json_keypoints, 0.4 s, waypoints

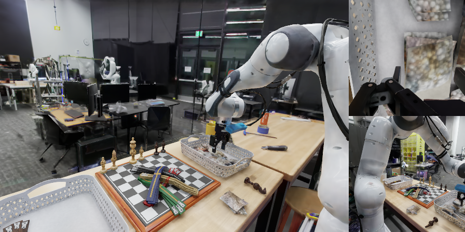R 509 -289 42, 0 0 -100, 10 99 0, 72. Camera 58 498 443, 70 -67 -24, -68 -73 6
{"arm": {"points": [509.1, -289.0, 161.9, 504.4, -335.2, 42.1, 513.8, -243.4, 41.8]}}

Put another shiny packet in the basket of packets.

{"arm": {"points": [505.6, -286.4, 194.0, 501.2, -332.3, 74.1, 510.6, -240.9, 73.9]}}
